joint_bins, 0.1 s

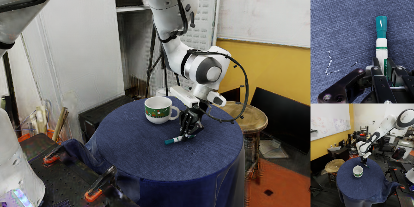R joints -32 49 16 -99 -11 124 16, 533 -135 15, -34 19 -92, 47 88 1, 17. Camera -44 -475 501, 69 57 -46, 62 -78 -3

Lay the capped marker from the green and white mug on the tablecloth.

128 128 128 128 128 128 128 14
